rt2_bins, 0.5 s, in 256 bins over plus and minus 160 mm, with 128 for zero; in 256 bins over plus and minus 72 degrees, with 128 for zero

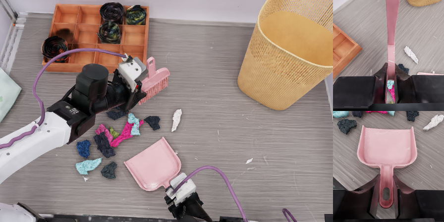R 125 -54 47, 72 55 -42, 61 -79 3, 25. L 373 41 151, 60 -68 -43, -75 -66 1, 10. Camera 4 -33 863, 40 1 -92, 5 -100 2

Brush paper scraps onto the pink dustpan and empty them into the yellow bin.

0 141 115 144 125 135 159 255 130 129 124 127 126 130 255
